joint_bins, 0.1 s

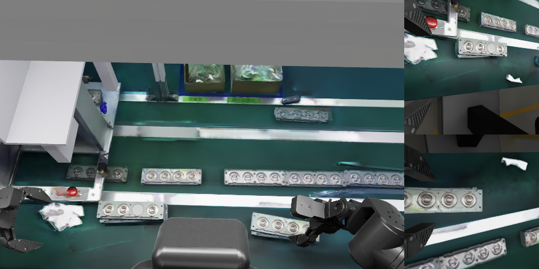R joints -100 -113 117 -155 -21 45 57, 230 -271 95, 4 34 -94, 99 -13 0, 78. L joints 88 56 82 -118 26 -8 -86, 190 422 169, 0 -50 -87, -100 0 0, 108. Camera -7 -16 1155, 45 2 -90, 4 -100 -1

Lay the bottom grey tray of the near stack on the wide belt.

129 134 135 129 127 129 118 184 128 128 128 128 128 128 128 255
